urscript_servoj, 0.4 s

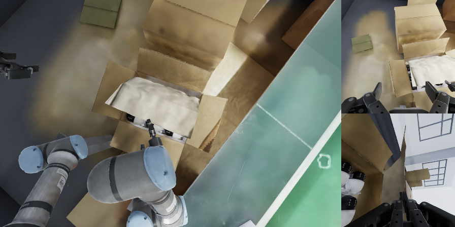R joints -46 -131 -150 -93 -95 99, 391 -43 -41, 63 74 -23, 29 5 96, 4. L joints -44 -54 -110 -86 71 41, 375 343 429, 46 0 -89, 3 -100 1, 88. Camera 430 -175 952, 7 4 -100, 50 -86 0
servoj([-0.7972, -2.2827, -2.6185, -1.6176, -1.6611, 1.7337]) # right
rq_move(242) # right
servoj([-0.7660, -0.9413, -1.9224, -1.4979, 1.2314, 0.7127]) # left
rq_move(0) # left

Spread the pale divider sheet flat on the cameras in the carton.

servoj([-0.7927, -2.4159, -2.5902, -1.5364, -1.6685, 1.7484]) # right
rq_move(254) # right
